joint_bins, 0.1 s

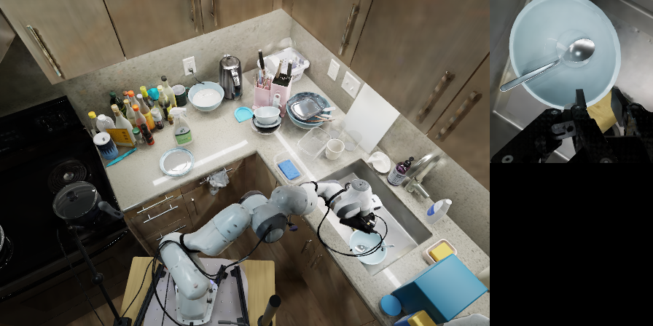R joints -56 63 -20 -63 4 134 -33, 266 -776 175, -16 -27 -95, 51 80 -31, 32. Camera -315 -212 1604, 55 0 -83, 1 -100 1

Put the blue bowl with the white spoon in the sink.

130 119 126 123 127 124 127 92
